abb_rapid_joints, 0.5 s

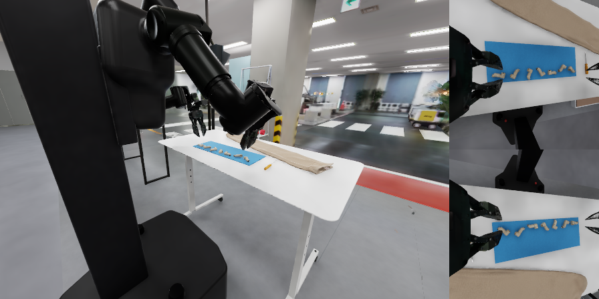R joints -12 -44 24 -122 29 40 88, 364 -205 86, 1 34 -94, 100 -1 0, 31. L joints -13 40 -25 -121 -37 41 -93, 362 172 83, -1 -35 -94, -100 1 0, 30. Camera -281 -703 361, 66 67 -33, 71 -70 0
T_ROB_R: MoveAbsJ [-11.7,-44.5,23.6,-121.6,29.0,40.4,87.7], vmax, fine, tool0;
T_ROB_R: g_MoveTo 31.4;
T_ROB_L: MoveAbsJ [-12.9,39.6,-25.2,-121.4,-36.6,41.4,-92.7], vmax, fine, tool0;
T_ROB_L: g_MoveTo 30.1;

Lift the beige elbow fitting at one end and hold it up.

T_ROB_R: MoveAbsJ [-19.1,-51.5,31.1,-114.0,27.4,0.8,83.4], vmax, fine, tool0;
T_ROB_R: g_MoveTo 29.9;
T_ROB_L: MoveAbsJ [-19.8,36.9,-29.3,-113.2,-24.1,20.2,-85.2], vmax, fine, tool0;
T_ROB_L: g_MoveTo 19.1;
